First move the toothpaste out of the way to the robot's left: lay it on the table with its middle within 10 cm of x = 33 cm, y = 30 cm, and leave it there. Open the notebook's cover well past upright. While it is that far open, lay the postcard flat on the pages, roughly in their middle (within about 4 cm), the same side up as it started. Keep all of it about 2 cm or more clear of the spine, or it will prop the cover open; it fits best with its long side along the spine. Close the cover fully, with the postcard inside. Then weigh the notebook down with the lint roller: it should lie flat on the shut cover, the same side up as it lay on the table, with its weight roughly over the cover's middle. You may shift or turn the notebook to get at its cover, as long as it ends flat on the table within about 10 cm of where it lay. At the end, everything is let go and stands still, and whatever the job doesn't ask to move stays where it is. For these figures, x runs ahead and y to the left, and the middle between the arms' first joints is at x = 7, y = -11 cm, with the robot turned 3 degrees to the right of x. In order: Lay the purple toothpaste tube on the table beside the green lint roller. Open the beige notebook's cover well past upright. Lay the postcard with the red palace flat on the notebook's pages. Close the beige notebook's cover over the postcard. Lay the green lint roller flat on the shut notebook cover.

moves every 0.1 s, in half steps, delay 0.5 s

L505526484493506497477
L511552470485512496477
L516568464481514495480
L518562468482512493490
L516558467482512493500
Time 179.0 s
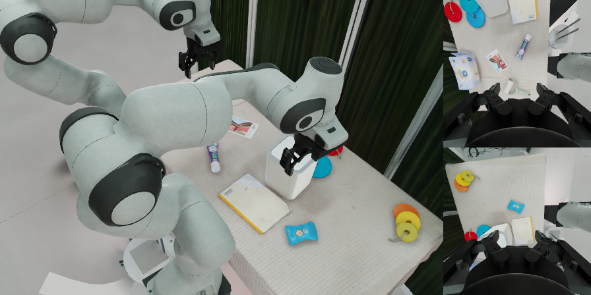C548 R555698409502600501416502446085e455614343 L482698513501600502416502446085e383615446

L513560464482514493500
L515562466482514493500
L516560467482512493500
L516560467482512493500
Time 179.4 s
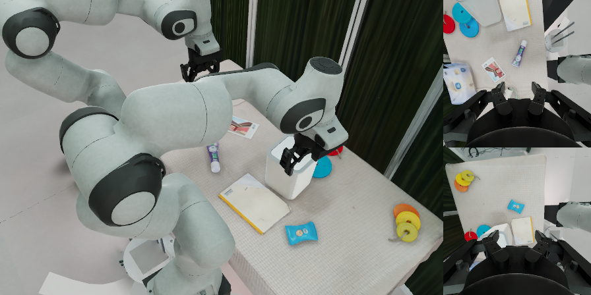C548 R555698409502600501416502446085e455614343 L484708507504600492412499453062e384613450

L518560465482512493500
L518560465482512493500
L516560467482514493500
L516560467482514493500
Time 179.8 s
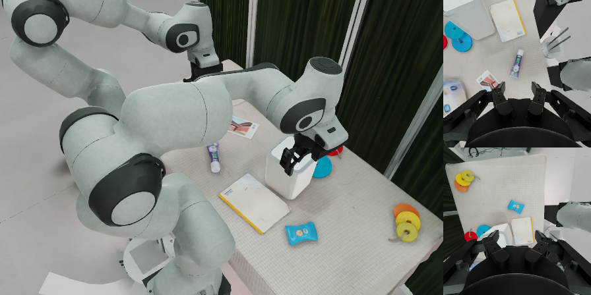C548 R555698409502600501416502446085e455614343 L487722498506597477407498463062e390610458

L516560467482512493500
L517554470484510495500
L512534482490506497500
L510526488493506497500
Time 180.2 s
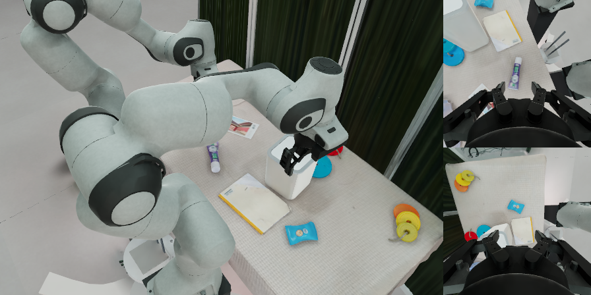C548 R555698409502600501416502446085e455614343 L489733492508594466404497472062e399608465

L509524486493506497500
L508532484491506498500
L510526488494506498500
L509516492495504496500
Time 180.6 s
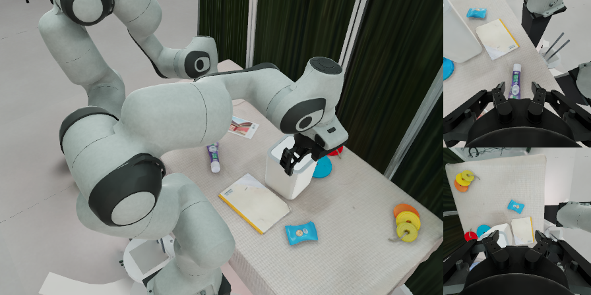C548 R555698409502600501416502446085e455614343 L491745485507589454402498481062e413606472

L503512493494502498500
L503512493
L505514494496502499500
L506514492497504497500
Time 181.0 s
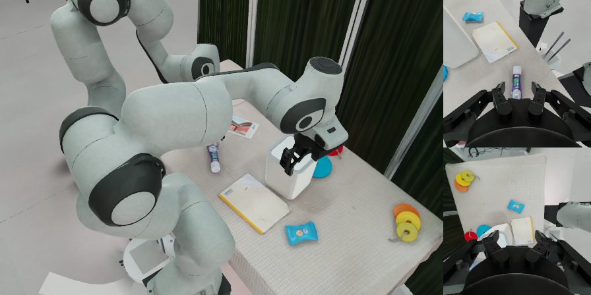C548 R555698409502600501416502446085e455614343 L493751482506586449401499485062e422607474

L505514494
L504508495
hold
hold
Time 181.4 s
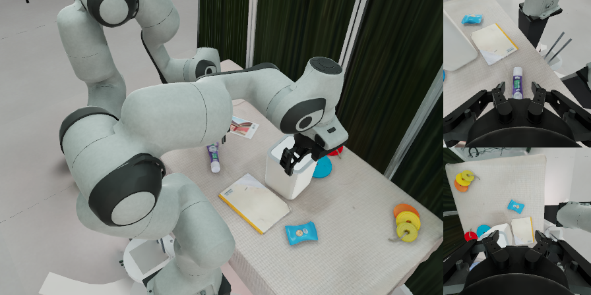C548 R555698409502600501416502446085e455614343 L493753480506584446401499487062e427608474

hold
L500520497
L501538496
L501536496
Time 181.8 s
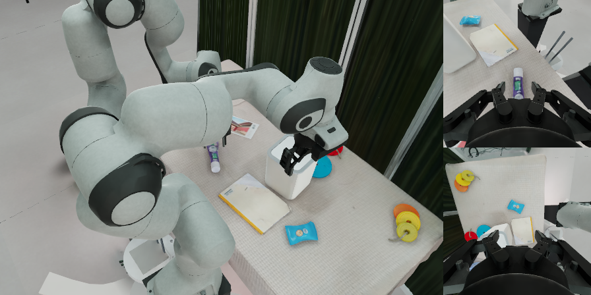C548 R555698409502600501416502446085e455614343 L494755479506584445401500489062e431609475

L504526498497500500500
L503520500
L497526500
L501518498
L506510499
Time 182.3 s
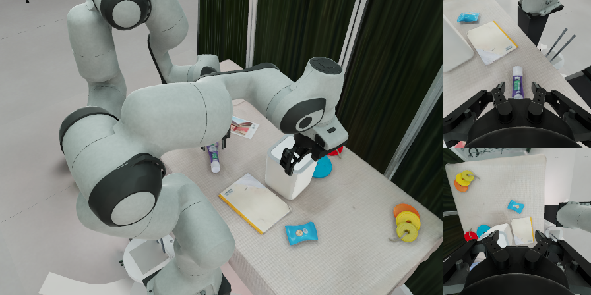C548 R555698409502600501416502446085e455614343 L494761479506584445401500489062e436610475

L502512501
L500518500
L500516500
L503514500
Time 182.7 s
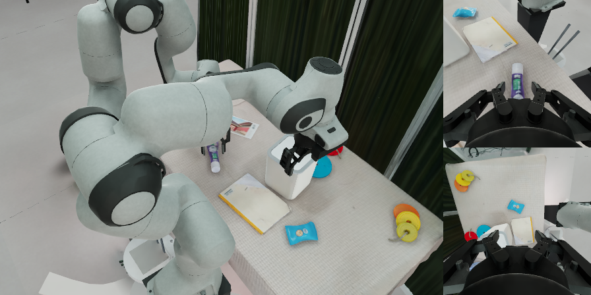C548 R555698409502600501416502446085e455614343 L494765479506583444401500488062e442612476

L502512501
L502508501501500498460
L502502501501500498460
L500498500500500500460
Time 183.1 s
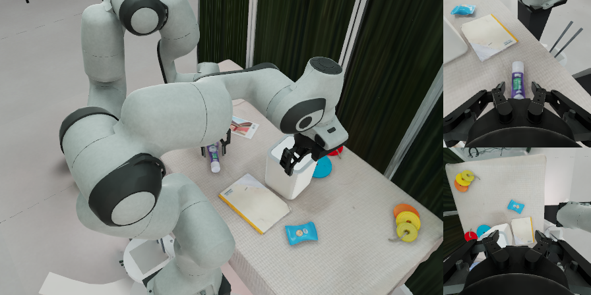C548 R555698409502600501416502446085e455614343 L494767478506583444401500488062e445613476

L498498499500500500460
L498498499500500500460
L498498499500500500464
L500500500500500500464
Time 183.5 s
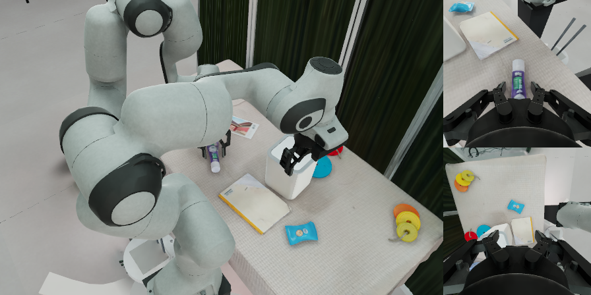C548 R555698409502600501416502446085e455614343 L494769479507583445401500488054e447614476

L500500500500500500464
hold
hold
hold
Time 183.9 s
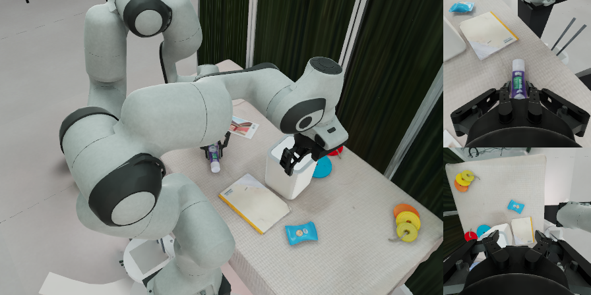C548 R555698409502600501416502446085e455614343 L494769479507583445401500488035e446614476

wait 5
L499454504
L495410509500498500490
L480418530500488500490
L461466551499482502490
L455504559499482502490
L467498556500482500490
L464494553498480499490
L457500556498480499490
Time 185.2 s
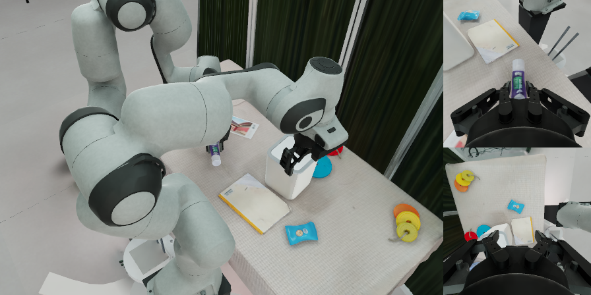C548 R555698409502600501416502446085e455614343 L494755481510583445401501484035e434610476

L475502534498488499490
L473500527500488500490
L464500532500484500490
L444500550501480498490
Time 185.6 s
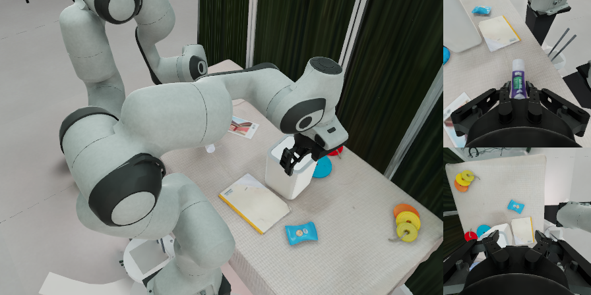C548 R555698409502600501416502446085e455614343 L485756494517583447405500469035e426608478

L463498529498488499490
L468500518498492499490
L455502520500488500490
L431502534500482500490
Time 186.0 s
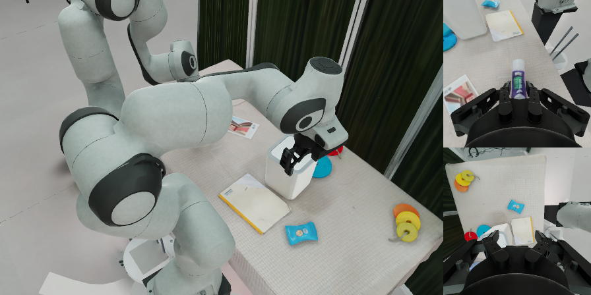C548 R555698409502600501416502446085e455614343 L479757501522583449408499460035e423608479

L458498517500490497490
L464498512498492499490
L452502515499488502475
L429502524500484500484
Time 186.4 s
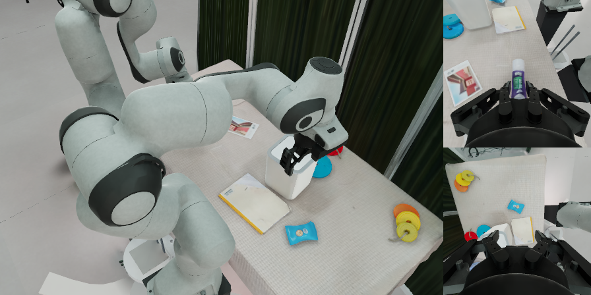C548 R555698409502600501416502446085e455614343 L470757508527583452413500451035e418608480

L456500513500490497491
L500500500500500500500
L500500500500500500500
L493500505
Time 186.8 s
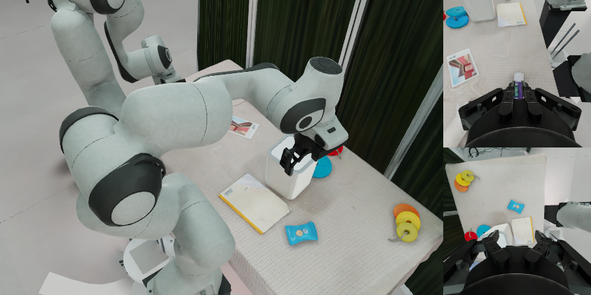C548 R555698409502600501416502446085e455614343 L460757512531583454418499442012e413607479

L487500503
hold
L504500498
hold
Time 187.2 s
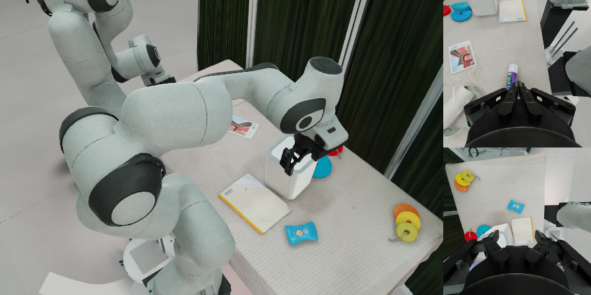C548 R555698409502600501416502446085e455614343 L453757515534583456422499438001e409607478

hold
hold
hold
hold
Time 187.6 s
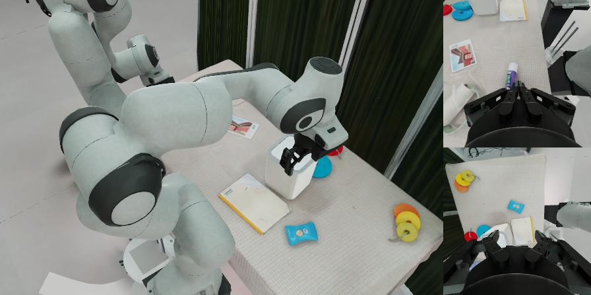C548 R555698409502600501416502446085e455614343 L451757515535583457422500437001e409607478

L513502500500506500540
L524504499500512500540
L531506500499514502540
L528506500499512502540
L524510502500512500540
L523516500500512500531
L514528499500506500522
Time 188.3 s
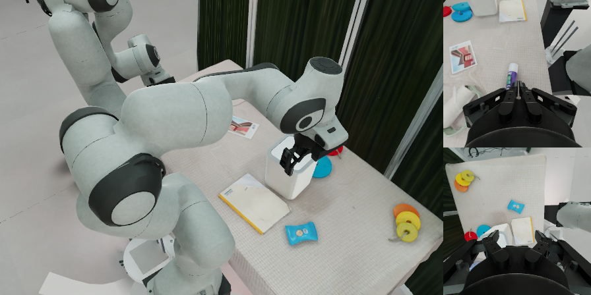C548 R555698409502600501416502446085e455614343 L453757515534583456420501439009e410607479

L506530499500500500513
L500528500
L502514501
L502512501
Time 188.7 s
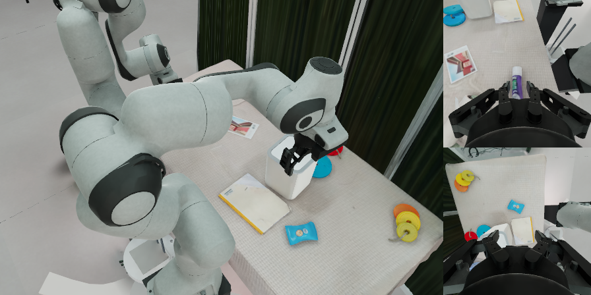C548 R555698409502600501416502446085e455614343 L459759515529583453415500447044e418608483

L500512500
L498516499
L502516501
L502516501
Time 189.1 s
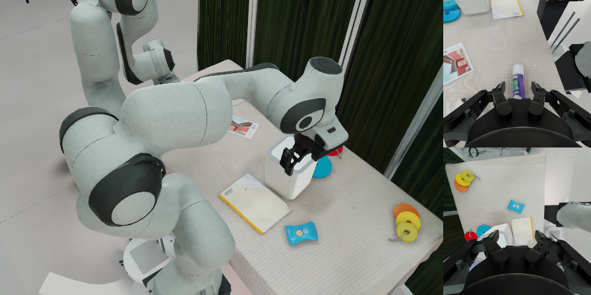C548 R555698409502600501416502446085e455614343 L460765515529583452414500448062e427610487

L500514500
L500508500500502500460
L500500503500500500460
L499500502500500500460
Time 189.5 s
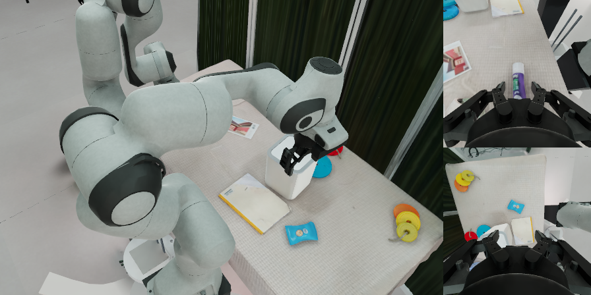C548 R555698409502600501416502446085e455614343 L460767515529583452414500448062e431611488

L498500499500500500460
L500500497500500500460
L498500499500500500468
L500500500500500500468
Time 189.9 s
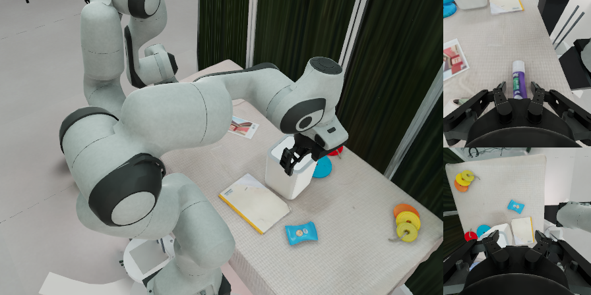C548 R555698409502600501416502446085e455614343 L460769515529583453414500449049e434612490

L500500500500500500468
hold
hold
hold
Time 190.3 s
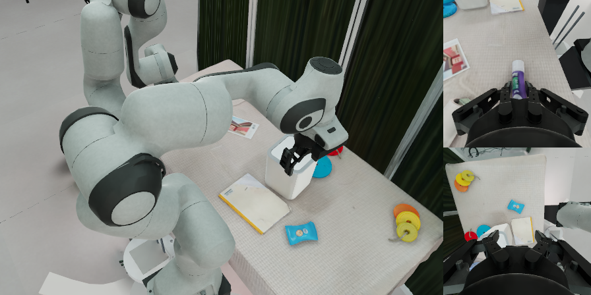C548 R555698409502600501416502446085e455614343 L460769515529583452414500449032e433612489

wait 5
L490466502500498500490
L482432506500496500490
L457440512500488497490
L435478514498482499490
L437510511497486503490
L451502516499488502490
L449498518500484500490
L443498516500484497490
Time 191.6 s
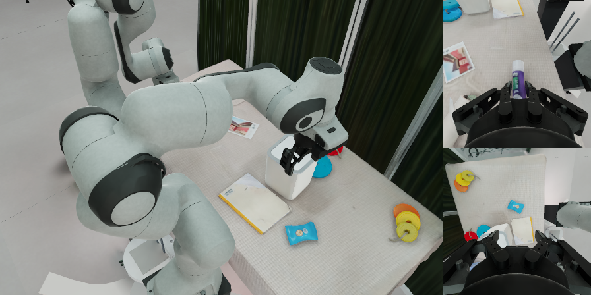C548 R555698409502600501416502446085e455614343 L458761516530583454416501446032e423609485

L462510508500490497490
L478520505
L484526507499496502490
L485520509
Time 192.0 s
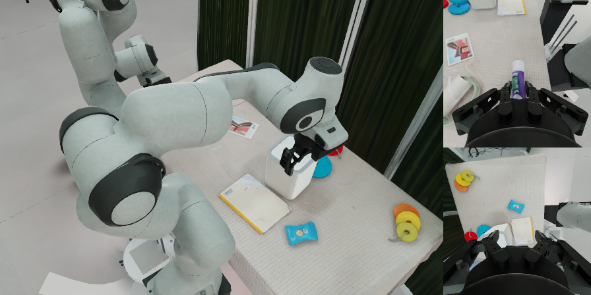C548 R555698409502600501416502446085e455614343 L445760519535583457423499437032e415608484

L489514507501496498490
L492508504
L497510503
L500512503
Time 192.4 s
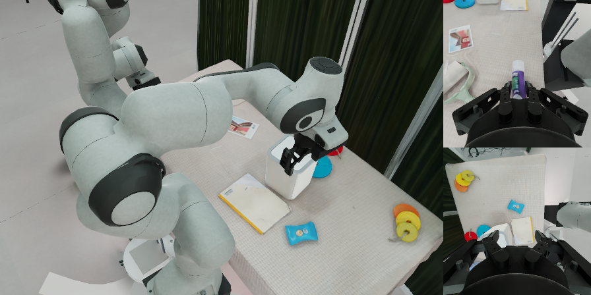C548 R555698409502600501416502446085e455614343 L437764521538583459428499431032e415609486

L502516501
L503516503
L502510504
L500504503498498499528
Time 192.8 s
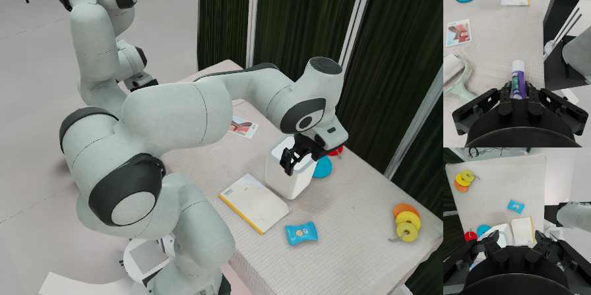C548 R555698409502600501416502446085e455614343 L435766522539583461429500430032e420610490

L500500503498498499528
L502500501500500500528
L502502501500500500521
L502502501500500500512
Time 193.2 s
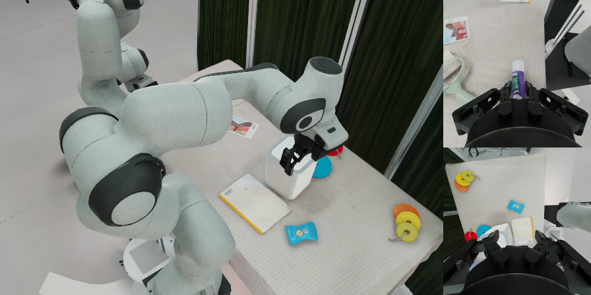C548 R555698409502600501416502446085e455614343 L435768522539583460429500430032e423611493

hold
hold
hold
hold
